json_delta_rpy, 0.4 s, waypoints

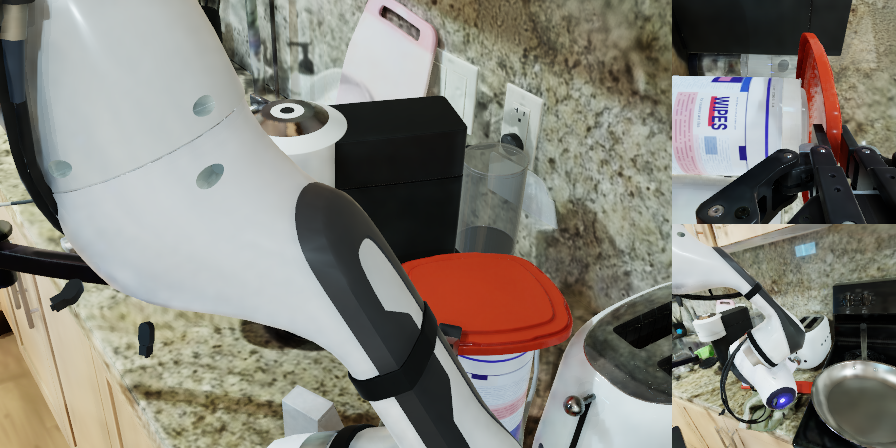R 579 184 227, 49 87 1, -1 0 100, 13. Camera 347 -357 742, 19 81 -55, 97 -23 0

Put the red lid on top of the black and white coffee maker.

{"arm": {"position": {"x": -1.4, "y": -2.1, "z": 26.6}, "rotation": {"roll": -1.1, "pitch": 0.7, "yaw": -0.2}, "grip": 0.00}}
